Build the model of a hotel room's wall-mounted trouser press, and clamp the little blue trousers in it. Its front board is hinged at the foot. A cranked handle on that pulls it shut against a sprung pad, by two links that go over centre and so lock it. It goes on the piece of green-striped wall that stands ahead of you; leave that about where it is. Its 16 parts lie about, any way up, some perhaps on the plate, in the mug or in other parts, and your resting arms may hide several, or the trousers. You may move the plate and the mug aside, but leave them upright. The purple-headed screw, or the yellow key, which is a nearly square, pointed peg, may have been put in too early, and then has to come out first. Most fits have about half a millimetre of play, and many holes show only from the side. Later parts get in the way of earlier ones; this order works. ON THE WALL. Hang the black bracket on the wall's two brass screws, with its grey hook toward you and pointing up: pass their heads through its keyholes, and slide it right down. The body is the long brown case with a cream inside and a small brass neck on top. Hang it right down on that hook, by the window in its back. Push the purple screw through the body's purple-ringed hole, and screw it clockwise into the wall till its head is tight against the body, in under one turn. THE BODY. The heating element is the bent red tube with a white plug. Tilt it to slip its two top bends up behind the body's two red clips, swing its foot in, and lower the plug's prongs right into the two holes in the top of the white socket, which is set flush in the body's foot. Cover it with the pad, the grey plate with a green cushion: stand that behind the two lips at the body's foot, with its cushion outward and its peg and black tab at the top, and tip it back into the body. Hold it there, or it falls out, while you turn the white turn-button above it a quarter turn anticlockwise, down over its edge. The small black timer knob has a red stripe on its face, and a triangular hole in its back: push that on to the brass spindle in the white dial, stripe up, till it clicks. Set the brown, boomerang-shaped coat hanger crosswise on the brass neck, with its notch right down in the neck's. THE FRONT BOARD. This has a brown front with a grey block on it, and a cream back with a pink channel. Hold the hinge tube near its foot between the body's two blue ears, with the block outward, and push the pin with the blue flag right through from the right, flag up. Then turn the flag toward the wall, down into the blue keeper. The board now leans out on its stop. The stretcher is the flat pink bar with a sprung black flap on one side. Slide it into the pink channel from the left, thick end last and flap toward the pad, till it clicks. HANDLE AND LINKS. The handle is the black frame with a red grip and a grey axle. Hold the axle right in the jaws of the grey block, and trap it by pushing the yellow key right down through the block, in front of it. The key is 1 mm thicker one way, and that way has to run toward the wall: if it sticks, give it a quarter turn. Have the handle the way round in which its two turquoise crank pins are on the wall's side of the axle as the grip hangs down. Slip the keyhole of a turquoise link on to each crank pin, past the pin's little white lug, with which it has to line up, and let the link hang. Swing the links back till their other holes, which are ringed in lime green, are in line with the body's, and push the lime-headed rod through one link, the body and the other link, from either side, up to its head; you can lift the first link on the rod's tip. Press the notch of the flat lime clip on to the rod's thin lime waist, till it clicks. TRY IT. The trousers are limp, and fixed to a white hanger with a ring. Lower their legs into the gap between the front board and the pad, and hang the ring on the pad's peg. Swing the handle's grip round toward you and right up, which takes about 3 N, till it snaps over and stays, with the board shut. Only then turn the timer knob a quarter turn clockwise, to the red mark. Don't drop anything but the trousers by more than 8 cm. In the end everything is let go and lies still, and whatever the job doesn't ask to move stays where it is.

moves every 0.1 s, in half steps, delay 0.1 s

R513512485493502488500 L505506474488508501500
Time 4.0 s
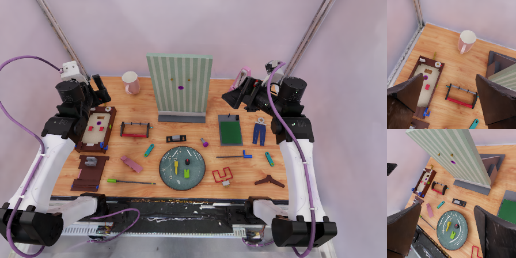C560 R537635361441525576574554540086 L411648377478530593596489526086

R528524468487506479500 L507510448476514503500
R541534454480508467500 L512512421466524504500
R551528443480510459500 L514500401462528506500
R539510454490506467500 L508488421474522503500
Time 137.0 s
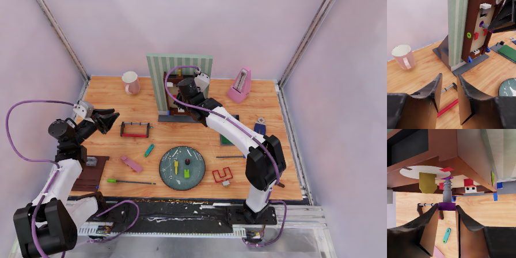C560 R491674388477552582586550492025 L429665365561497579579501439024

R498496508
R498496506
R498496506
R496496504
R494496504
R494498504
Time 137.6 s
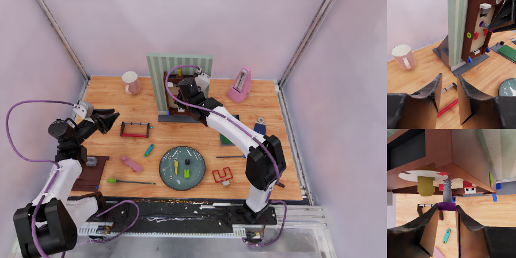C560 R491673388477552582586551492025 L429665365561497579579501439024

R496502502
R498510500
R498510500
R498508500
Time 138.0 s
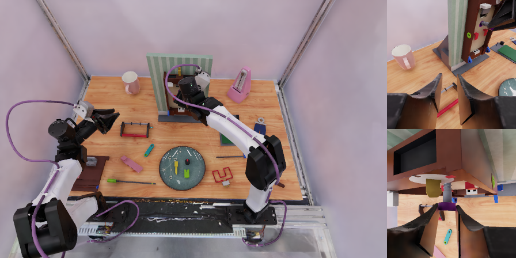C560 R491672388477551583586551493025 L429665365561497579579501439024

R498506500
hold
hold
hold
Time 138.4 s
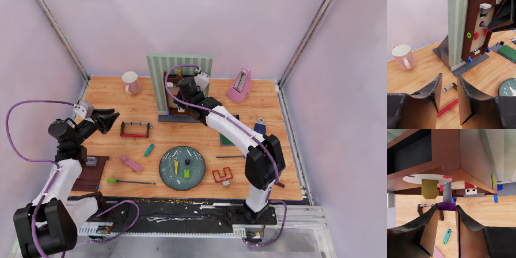C560 R491673389477552582586551492025 L429665365561497579579501439024

hold
R504508504500502498490
R509516510498504496490
R509508512500504496490
R511500511502506498490
R513492511504506500490
R513486511504506500490
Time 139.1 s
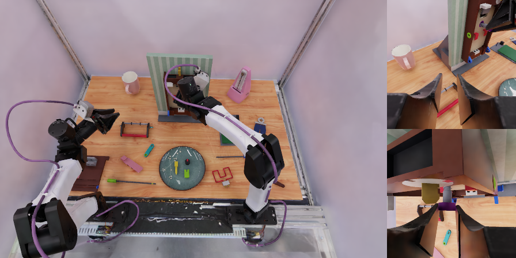C560 R491674389477552582586550492025 L429665365561497579579501439024

R513478513506506502490
R511470515508508504490
R511468513510508503490
R509460516512508505490
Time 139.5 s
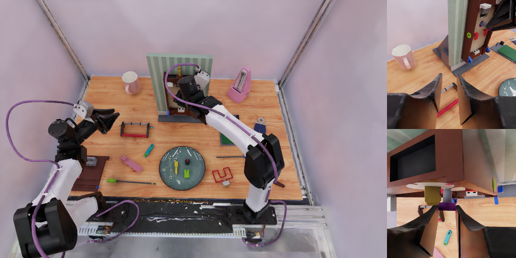C560 R491673390477552582586551492025 L429665365561497579579501439024

R509454518514508507490
R509446520517508509490
R507452518518508507490
R505460516522506507490
R507466516526508505490
R509472516528508504490
R509478514526508505490
R510482507522506503490
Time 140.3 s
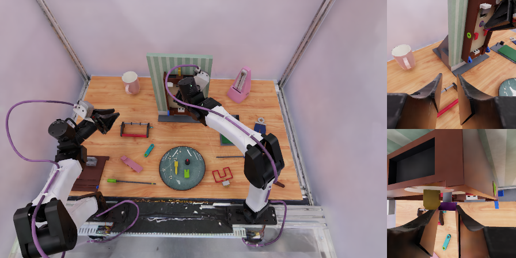C560 R491673392477548585586551495025 L429665365561497579579501439024

R510488499516504501490
R510486495512504501490
R510490491510502499490
R507496490508502500490
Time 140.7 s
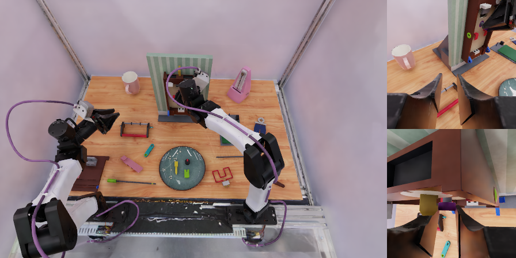C560 R491674393478543587586551497025 L429665365561497579579501439024

R507502488508500498490
R505502486506500498490
R507502484
R505500482
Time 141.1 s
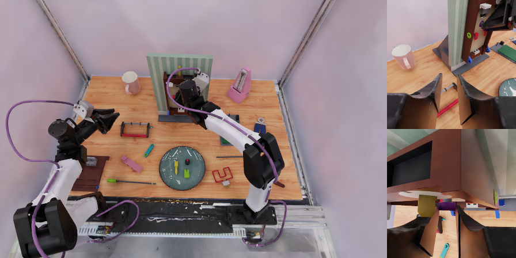C560 R491674394478541588586551498025 L429665365561497579579501439024

R505500482
R505500482
R505500482
R505500484
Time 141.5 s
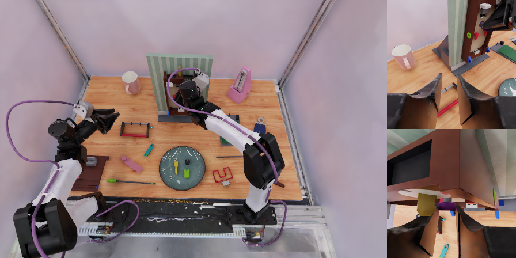C560 R491674394477540589586551499025 L429665365561497579579501439024

R505500488
R504500494
R504500500
R504500502
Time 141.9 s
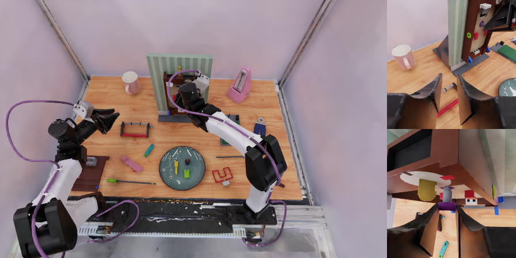C560 R491674392477540589586551499025 L429665365561497579579501439024

R504500502
R504500502
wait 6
R505500510
R507500518
R507500520
R505500522
R501500526
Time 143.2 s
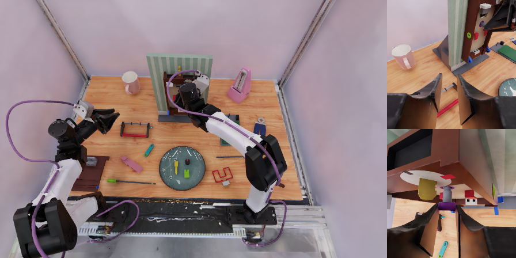C560 R491674392477540589587550499025 L429665365561497579579501439024

R502500530
R502498536
R502498540
R500498542
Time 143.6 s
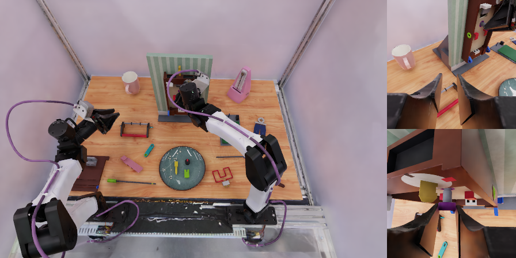C560 R491674392477540589587550500025 L429665365561497579579501439024

R500500534
R500500530
R499500526
R501500526
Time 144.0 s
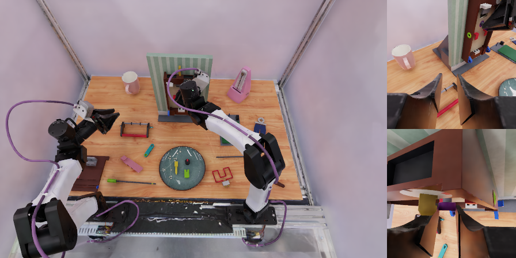C560 R491674394478540589587550499025 L429665365561497579579501439024

R499500526
R499500526
R501500522
R501500512
R500500504
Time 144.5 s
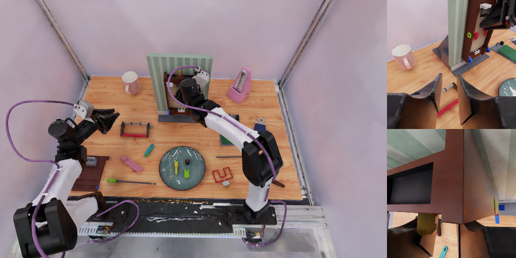C560 R491674397477540589587550499025 L429665365561497579579501439024

R500500504
R500500504
R500500504
R500500504
R500500504
R500500504
hold
R502500502
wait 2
R502500500500500500533
R502500500500500500533
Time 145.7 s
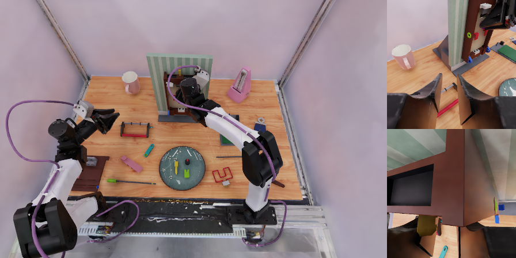C560 R491674397477541588587550500026 L429665365561497579579501439024

R502500500500500500530
R500500500500500500500
R500500500
hold
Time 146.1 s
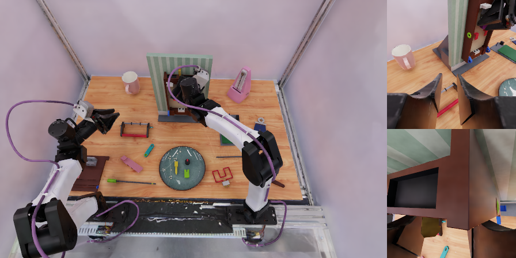C560 R491674397476540588586551500056 L429665365561497579579501439024

hold
R497500486500500500494
R494500472500500500494
R496502462500500500495
R493502448
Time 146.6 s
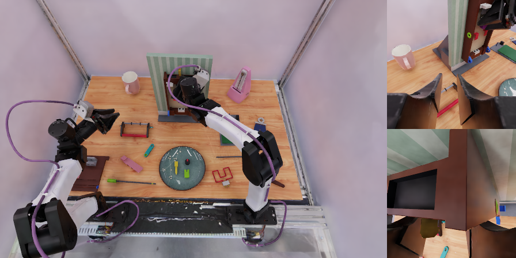C560 R491674397476540589586551500051 L429665365561497579579501439024

R494504436505494488500
R494498428511490475500
R488498427516484461500
R484494435519480455500
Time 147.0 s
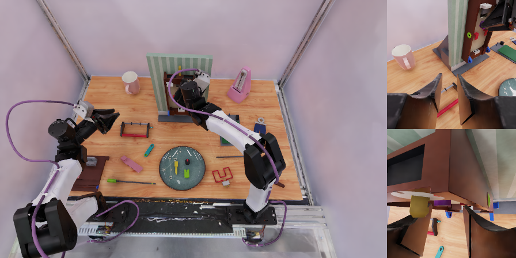C560 R493675394480539590589545501050 L429665365561497579579501439024

R489492445521480451500
R493494452521482449500
R495494454521482447500
R493494456521482447500
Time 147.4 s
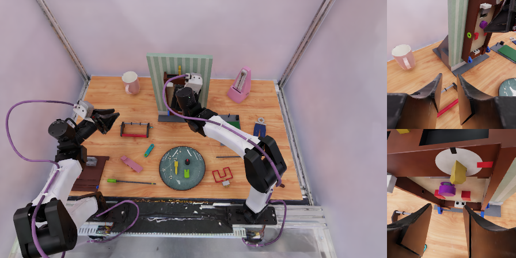C560 R492675390481535592596524510050 L429665365561497579579501439024

R493494456521482447500
R494492458521482447500
R494492460521484445500
R494494460521484445500
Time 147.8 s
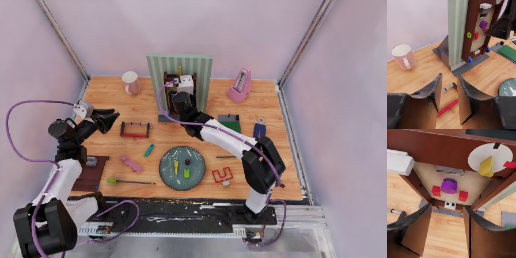C560 R492674389484530594598498518050 L429665365561497579579501439024

R494496462519484445500
R494502462519486443500
R492504464517486443500
R490506465517488441500
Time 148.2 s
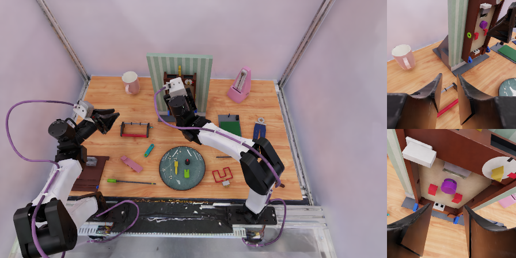C560 R493672388486524596594472520050 L429665365561497579579501439024

R490512467515488441500
R490518469513490439500
R488528469510490437500
R488532469510490437500
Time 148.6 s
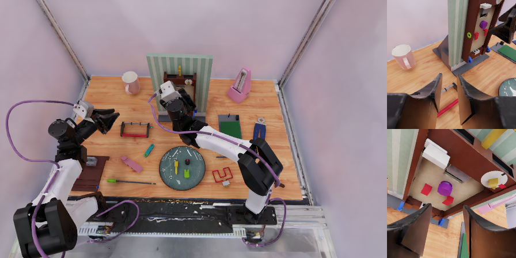C560 R493669387489518598584448519050 L429665365561497579579501439024

R486530469510490437500
R486528471510492437500
R486522473510492437500
R486522471508492437500
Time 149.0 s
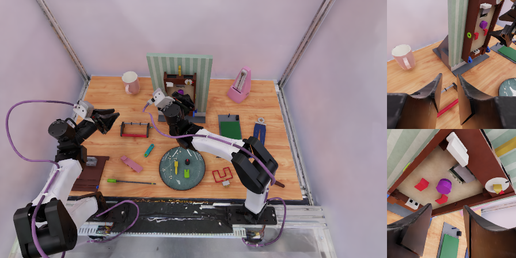C560 R493670387493514599566427515050 L429665365561497579579501439024

R486524471508494437500
R484522471506494438500
R484524473506494438500
R484524473506494436500
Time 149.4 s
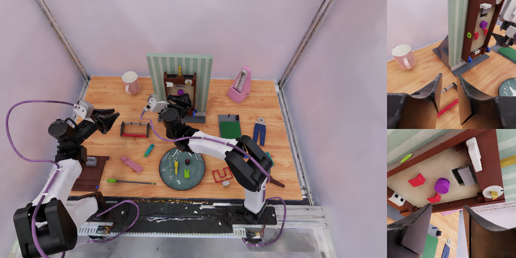C560 R493669387497510599544411510050 L429665365561497579579501439024

R484524473506494436508
R485522475504496436507
R483522477504496438506
R483520479504496438500
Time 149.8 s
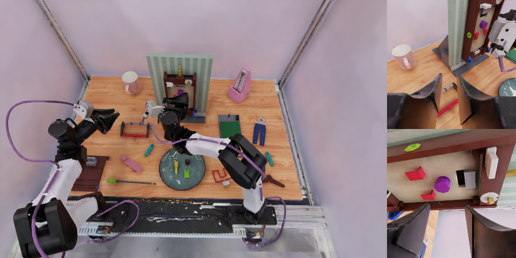C560 R493670388500506600518402506057 L429665365561497579579501439024

R483518483502498438500
R485518485502498436500
R485518489501498446500
R484514493499496456500
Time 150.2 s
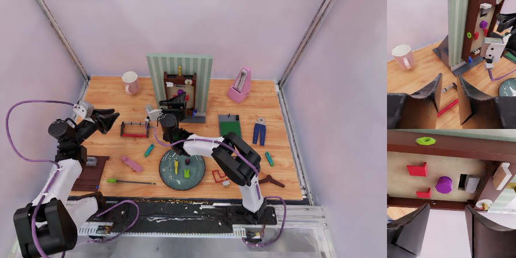C560 R493670389504502600491400503057 L429665365561497579579501439024

R486512497500496464500
R484510501500496468500
R484506499501496476500
R484504497499496484500
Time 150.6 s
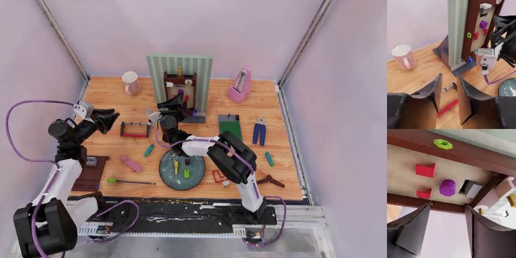C560 R492672390505501600473404502057 L429665365561497579579501439024

R484498493500494492500
R481492489500492498500
R481494489500492500500
R481496489500492500500
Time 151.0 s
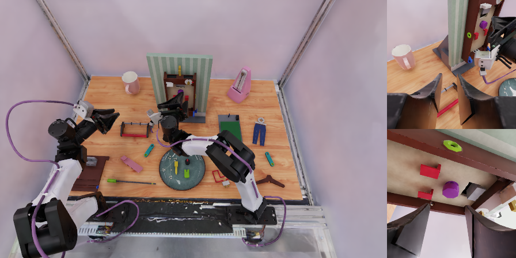C560 R492673390506501600468405503057 L429665365561497579579501439024

R483496489500494500500
R486496493
R488496493
R490496493
R490498493
R492496494
R496498496
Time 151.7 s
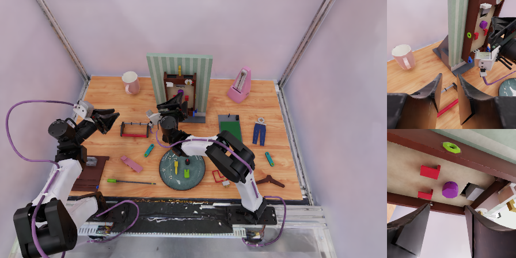C560 R491673390505501600468405502057 L429665365561497579579501439024

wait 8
R503498510
R503498518
R503496524
R504496530
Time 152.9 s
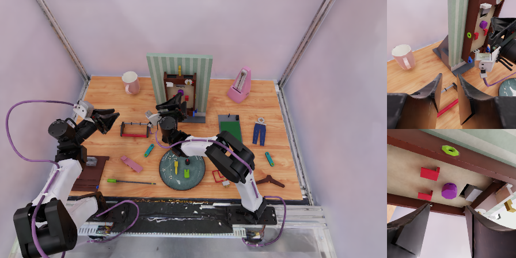C560 R490673390503501600468405502057 L429665365561497579579501439024

R502496530
R506502532
R508510534
R506516534
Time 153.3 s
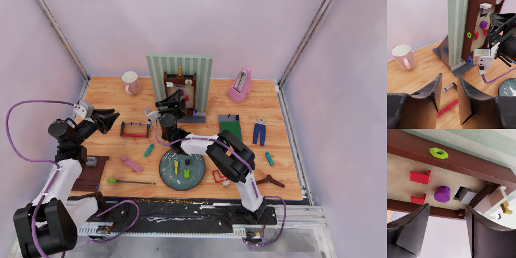C560 R490670392503499600469405500057 L429665365561497579579501439024

R504518528
R503524524496502496500
R501530520494502494500
R501530518494502494500
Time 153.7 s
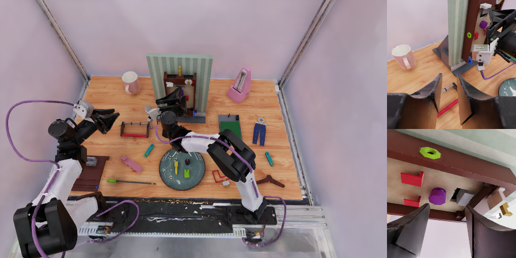C560 R490668393503499600470405500057 L429665365561497579579501439024

R503530518494502496500
R503526518
R505524516
R503520510
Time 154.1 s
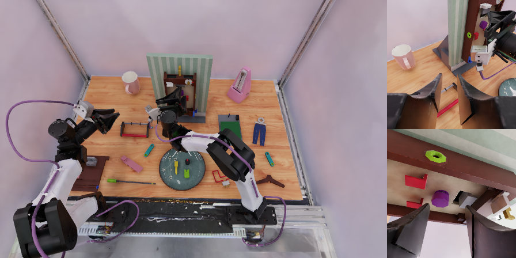C560 R490670395503500600469405501057 L429665365561497579579501439024

R500512504
hold
hold
hold
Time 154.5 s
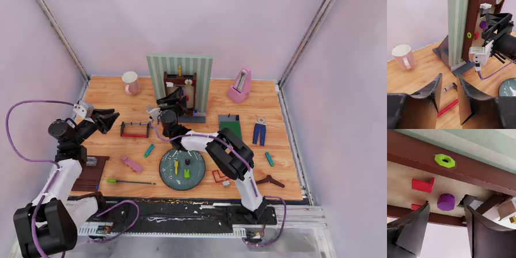C560 R491672396503501600468405502057 L429665365561497579579501439024

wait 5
R500502498500500500460
R500502498500500500460
R500502498500500498460
R500498498502500500475
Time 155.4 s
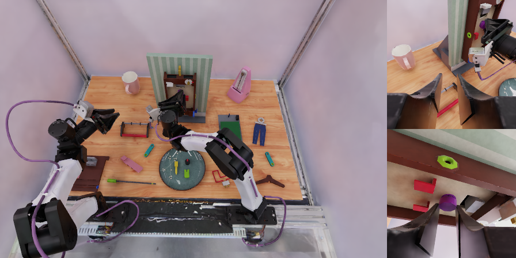C560 R490672396503502600468405503025 L429665365561497579579501439024

R500498498502500500475
R500498498502500500475
hold
hold
hold
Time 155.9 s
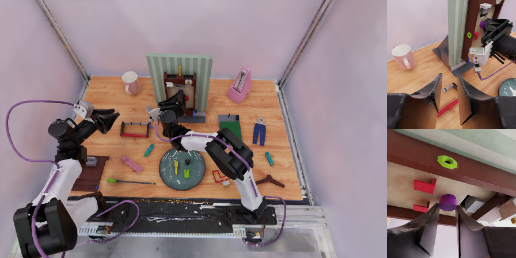C560 R490672396503502600468405503025 L429665365561497579579501439024

hold
R502498500502500536490
R502498500502500572490
R502498500504500606490
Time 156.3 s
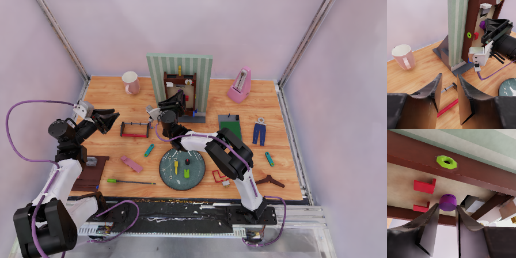C560 R491672396503501600473404502025 L429665365561497579579501439024

R502498500503498624490
R502498500502498632490
R500498500500496636490
R500496502500496638490
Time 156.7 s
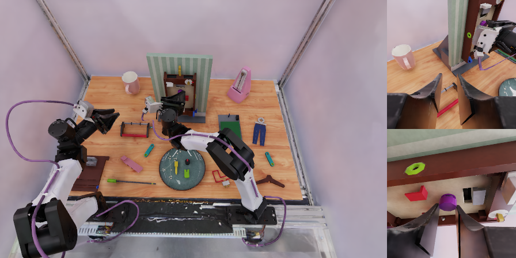C560 R491673396503499600525403498025 L429665365561497579579501439024

R498496506500496640490
R498496508500496640490
R500496508500496640490
R500496506500494640490
